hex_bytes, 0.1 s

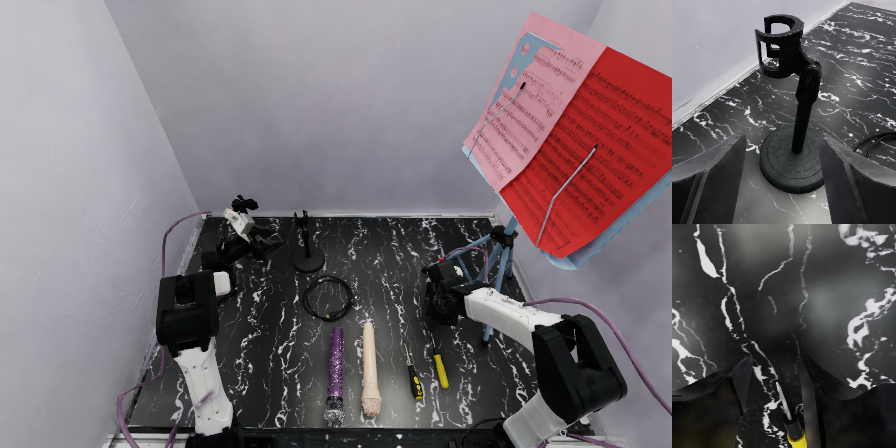R 283 846 431, 8 90 43, 97 2 -23, 34. L -179 719 624, 81 -7 58, 59 -1 -81, 54. Camera 885, 0 73 69, 100 0 0

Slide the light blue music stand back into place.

89A7D587F7D79888B6906800800800800800800670
